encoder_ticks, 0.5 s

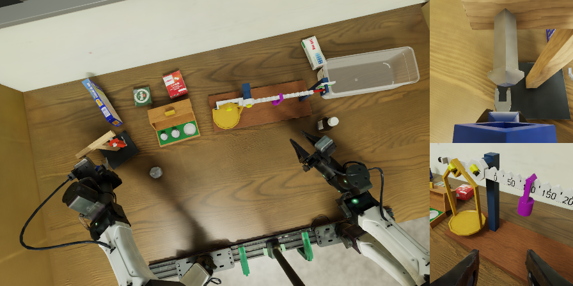R joints 14 71 21 37 -13 -5, 352 -125 194, 87 45 -23, 46 -89 0, 37. L joints 35 101 65 -8 9 9, 398 507 131, 65 28 -70, 38 -92 -1, 14. Camera 330 135 935, 9 -1 -100, -22 -97 -1
2210,2851,2292,2465,1897,1992,37,2451,3200,2783,1953,2156,2156,14

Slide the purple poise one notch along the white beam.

2210,2851,2292,2465,1897,1992,37,2450,3210,2796,1950,2156,2147,0
